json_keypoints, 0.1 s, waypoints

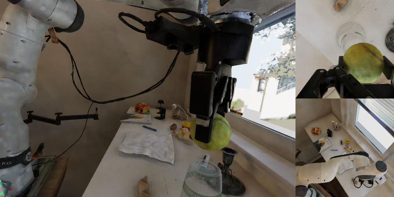R 480 -396 172, 0 0 -100, 86 51 0, 63. Camera 303 -588 253, 30 94 -14, 95 -29 9
{"arm": {"points": [480.1, -395.8, 292.5, 444.6, -417.6, 172.5, 516.2, -374.8, 172.5]}}

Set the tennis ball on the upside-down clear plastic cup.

{"arm": {"points": [476.8, -397.2, 273.9, 458.9, -409.4, 153.9, 496.2, -387.3, 153.9]}}
